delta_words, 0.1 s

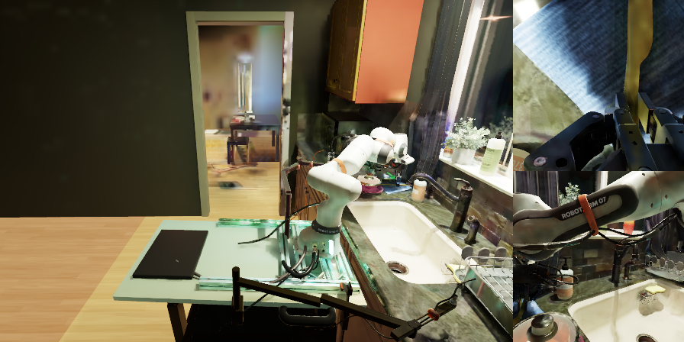R 931 745 1720, 15 99 3, 35 -8 93, 17. Camera 781, 0 36 93, 100 0 0

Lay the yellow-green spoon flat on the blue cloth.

R right 7 down 3 away 10 tipaway 1 cw 1 tipright 1 close 17
